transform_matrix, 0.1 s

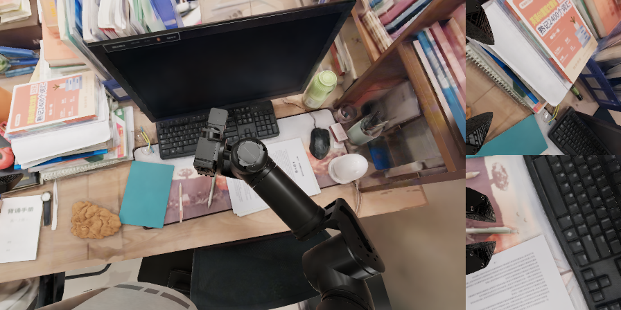R 368 -46 67, 0 1 -100, 0 -100 -1, 27. L 267 445 234, 50 -22 -83, -38 -92 2, 92. Camera 250 -125 780, 25 4 -97, 18 -98 1
right matrix: 1.000 -0.002 0.000 0.368 -0.002 -1.000 0.006 -0.046 0.000 -0.006 -1.000 0.067; gripper: 0.027
left matrix: 0.774 -0.384 0.504 0.267 -0.312 -0.923 -0.224 0.445 0.551 0.016 -0.834 0.234; gripper: 0.092

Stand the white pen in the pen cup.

right matrix: 1.000 -0.004 -0.001 0.367 -0.004 -1.000 0.000 -0.043 -0.001 0.000 -1.000 0.057; gripper: 0.028
